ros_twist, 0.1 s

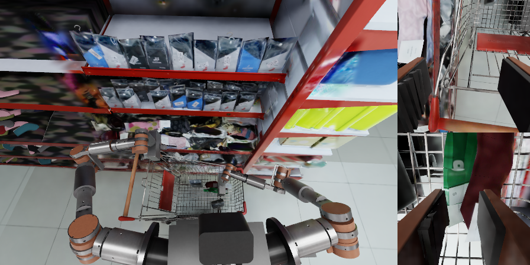R 306 -113 139, 0 3 -100, 100 -7 0, 21. L 439 265 570, 10 -9 -99, -99 0 -10, 49. Camera 25 55 1538, 48 -2 -88, -4 -100 0

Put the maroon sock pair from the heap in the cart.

right_twist: {linear: {x: -0.011, y: -0.007, z: -0.004}, angular: {x: 0.00, y: 0.00, z: 0.00}}
right_gripper: {position: 0.040}
left_twist: {linear: {x: 0.000, y: 0.000, z: 0.000}, angular: {x: 0.00, y: 0.00, z: 0.00}}
left_gripper: {position: 0.050}
